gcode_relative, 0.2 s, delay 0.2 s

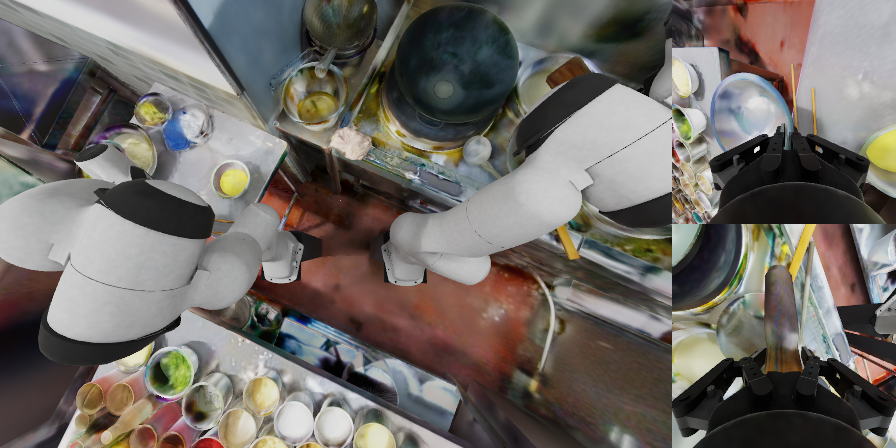R 367 -739 257, -9 12 -99, -58 80 15, 54. L 86 586 140, -36 8 -93, 90 -24 -37, 5. Camera -8 -32 864, 12 7 -99, 1 -100 -7

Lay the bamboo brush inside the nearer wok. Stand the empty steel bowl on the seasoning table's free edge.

T1 G91 G1 X19.8 Y17.4 Z-0.2 A0.0 B0.3 C4.0 S14.7
T2 G91 G1 X-25.2 Y-5.8 Z0.0 A0.0 B-0.1 C4.1 S0.0
